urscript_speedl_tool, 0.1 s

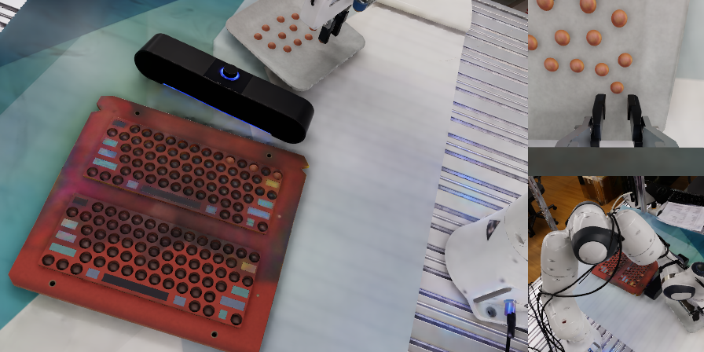R 251 698 707, 2 100 -2, 69 0 72, 24. Camera 733, 15 87 48, 98 -18 0

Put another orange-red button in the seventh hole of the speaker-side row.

speedl(in_tool([0.001, 0.000, 0.003, 0.00, 0.00, 0.00]), a=5)
rq_move(184)
